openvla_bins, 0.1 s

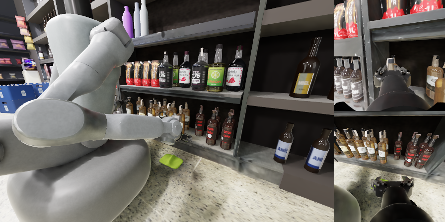R 89 174 771, 27 35 90, 95 6 -31, 97. L -404 -115 1365, 33 -26 91, 94 10 -32, 29. Camera 517, 0 -96 -29

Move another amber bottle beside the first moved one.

128 128 128 128 128 128 255 128 128 128 128 128 129 0
